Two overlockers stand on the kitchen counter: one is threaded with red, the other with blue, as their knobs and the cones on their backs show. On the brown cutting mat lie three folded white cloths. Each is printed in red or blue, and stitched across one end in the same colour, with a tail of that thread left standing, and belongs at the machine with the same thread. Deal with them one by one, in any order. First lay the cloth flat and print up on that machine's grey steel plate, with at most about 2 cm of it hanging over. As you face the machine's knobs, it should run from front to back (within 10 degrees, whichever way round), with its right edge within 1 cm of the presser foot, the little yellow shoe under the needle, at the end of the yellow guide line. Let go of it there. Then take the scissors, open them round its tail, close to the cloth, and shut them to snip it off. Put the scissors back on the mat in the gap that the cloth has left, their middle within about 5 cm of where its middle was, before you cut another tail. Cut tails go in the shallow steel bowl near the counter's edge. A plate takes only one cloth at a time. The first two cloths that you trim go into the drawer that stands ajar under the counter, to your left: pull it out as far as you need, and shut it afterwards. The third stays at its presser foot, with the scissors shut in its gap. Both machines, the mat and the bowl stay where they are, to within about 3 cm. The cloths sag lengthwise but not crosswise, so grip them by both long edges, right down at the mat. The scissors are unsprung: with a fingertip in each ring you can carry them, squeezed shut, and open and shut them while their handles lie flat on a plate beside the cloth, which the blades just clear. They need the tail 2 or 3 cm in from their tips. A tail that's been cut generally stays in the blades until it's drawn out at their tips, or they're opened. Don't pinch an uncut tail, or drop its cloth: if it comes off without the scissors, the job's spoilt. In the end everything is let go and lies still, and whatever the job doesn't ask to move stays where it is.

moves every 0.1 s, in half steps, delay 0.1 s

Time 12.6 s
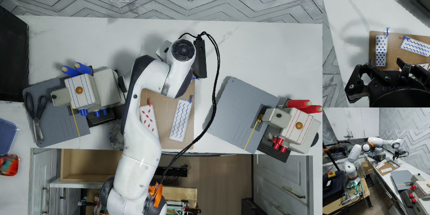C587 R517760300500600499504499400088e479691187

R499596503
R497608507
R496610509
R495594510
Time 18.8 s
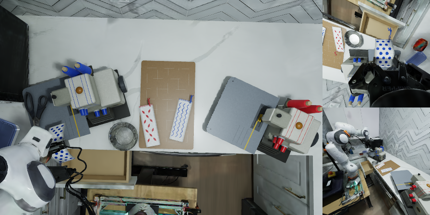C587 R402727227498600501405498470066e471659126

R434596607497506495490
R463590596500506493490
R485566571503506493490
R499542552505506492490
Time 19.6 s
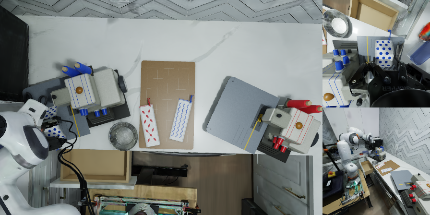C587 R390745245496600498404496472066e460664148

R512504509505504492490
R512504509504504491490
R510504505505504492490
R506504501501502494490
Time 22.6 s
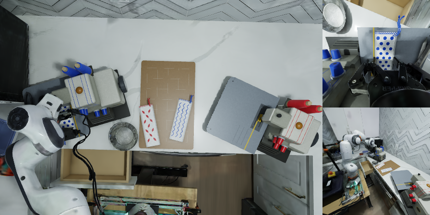C587 R396766252501600500404501472066e458667154

R496500498
R494500499
R494500499
R494500499
R496500500
hold
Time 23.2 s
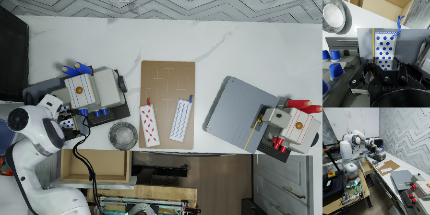C587 R396766252500600500404500472066e458667154

hold
hold
hold
R501500502500502500514
R501500502500502500513
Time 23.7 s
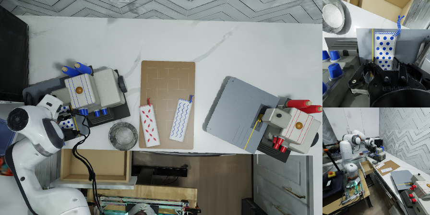C587 R396766252500600500404500472066e458667154

R501498502500502500513
R501498502500500500506
R499478503
R499456503
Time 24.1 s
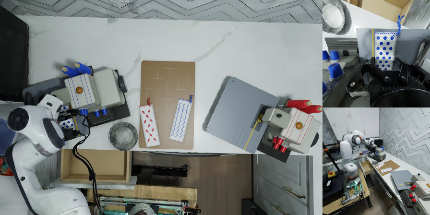C587 R396766252500600500404500473078e458667154

R497424502
R496400498500502500500
R484406493499506498500
R472422489499508498500
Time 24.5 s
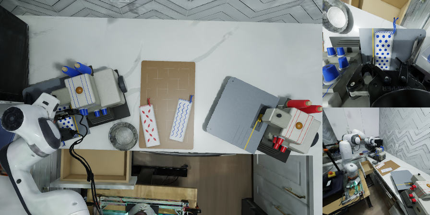C587 R395758253499600501404499473077e459666153

R444454490499516498500
R421478495499522498500
R401494519496530498500
R389502545496534498500
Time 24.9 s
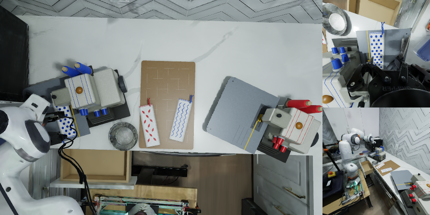C587 R388749251498600501402498479077e457667153

R400506574497532495500
R416508592499528494500
R438518593499520494500
R454526590500516493500
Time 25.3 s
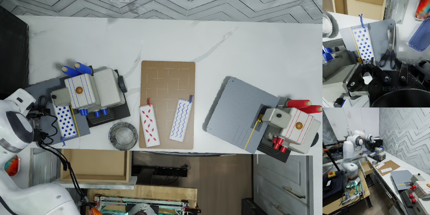C587 R374749257496600499400496492077e450674162

R465544573502512492500
R470556558504508491500
R477552543504506491500
R483542529504506491500
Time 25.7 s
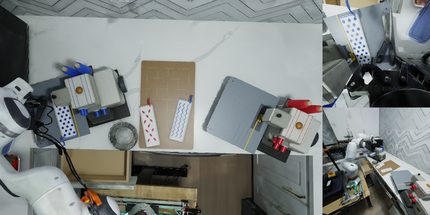C587 R369756266496600498400496496077e444683171

R490522525506504491500
R497506521506504491500
R499498517506504491500
R502496515506504491500
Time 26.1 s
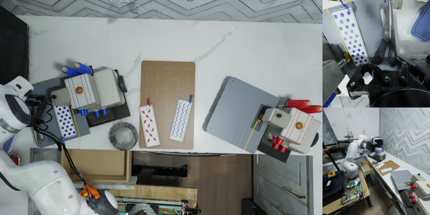C587 R367760268496600497400496497077e442687174

R504498514506504491500
R505502511506504491500
R503502508505504492500
R500502504501502494500
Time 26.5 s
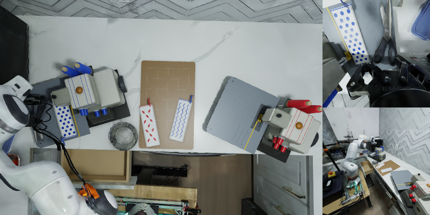C587 R367759269498600499400498498077e442687174

hold
R502500503
R502500503
hold
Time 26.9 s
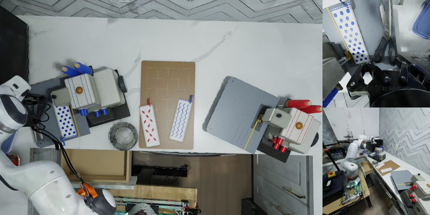C587 R367760269500600500400500498077e440688174

hold
hold
hold
R486500504500498500475
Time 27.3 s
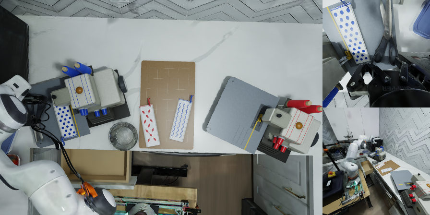C587 R367760270500600500400500499077e440689175

R470502509500498500475
R470502509500498500478
R476504508501498502488
R485504507
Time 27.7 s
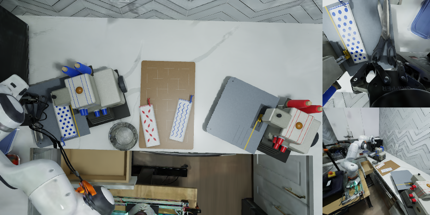C587 R365759270500600500400500498053e439691176

R494502506
R496504505
R498510504
R497516502
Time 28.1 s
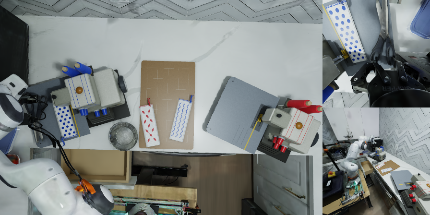C587 R364760271500600500400500498052e438692176

R497522502
R495524503
R495524503
R496524505
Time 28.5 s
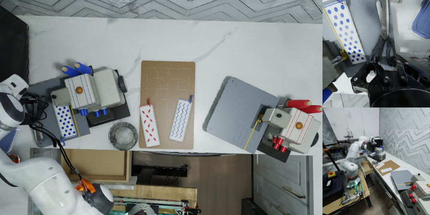C587 R364762270501600499400501498052e438693177

R495524503
R495520503
R495520503
R495520503
R495518503
R495518503
R495518503
R495518503
R495518503
R494518501
R494518501
R494518501
R494518501
R496518500
R496504500
R496490500
R496482500
R496474500
R496474500
R496474500
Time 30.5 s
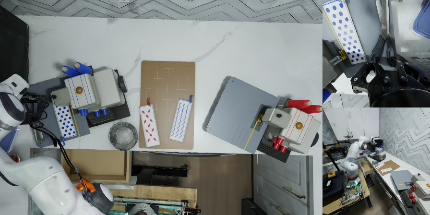C587 R364763271501600499400501498052e438693177

R496478498
R496482498
R495484496
R497484495
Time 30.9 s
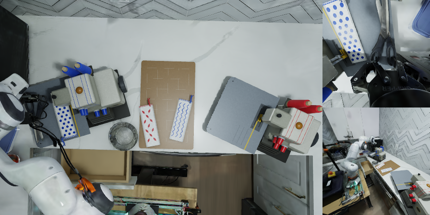C587 R364762271500600500400500498052e438693177

R497486495
R497488495
R497494495
R497500495
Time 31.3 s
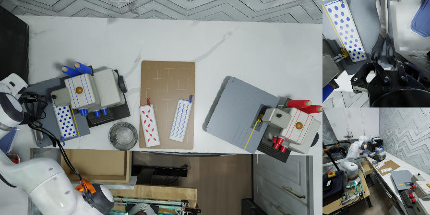C587 R364760272500600501400500498052e438692176

R497504495
R499504494
R497504495
R499504494
R499504494
R499504494
R499504494
R497504495
R497502495
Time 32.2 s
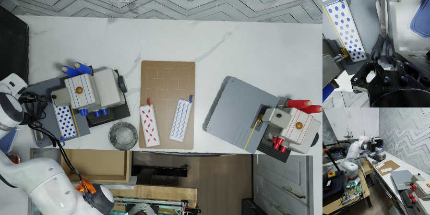C587 R364760271500600500400500498052e438692176

R498502497
R498500497
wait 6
R497500499
hold
hold
hold
R497504502
R497510502
R497516502
R497522502
R498526504
R497528507
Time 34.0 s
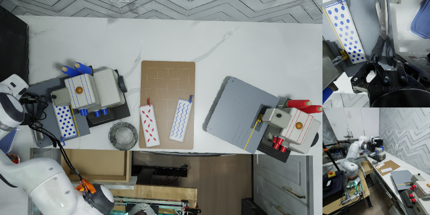C587 R364761270500600499400500498052e438692176

R496528509
R496526509
R497520511
R497514511
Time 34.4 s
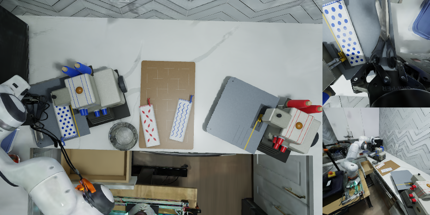C587 R364764270500600498400500498052e438692176

R497508514
R497506514
R497506514
R497506514
R497506514
